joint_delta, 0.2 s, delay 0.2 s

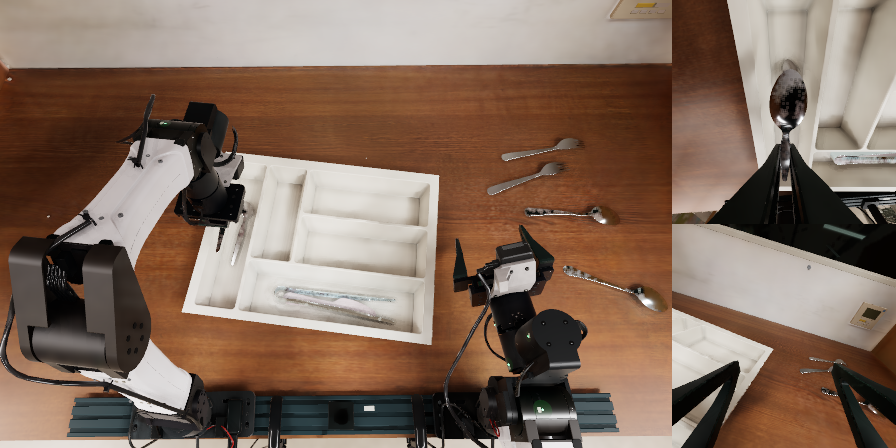R joints 1 2 1 -4 -5 -15, 247 -225 180, 99 11 -9, 13 -96 25, 94. L joints -8 99 76 -65 0 1, 314 213 100, 0 -1 -100, -13 -99 1, 11. Camera -5 10 813, 40 0 -91, 0 -100 0

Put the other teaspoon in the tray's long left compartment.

L497498494500496498489
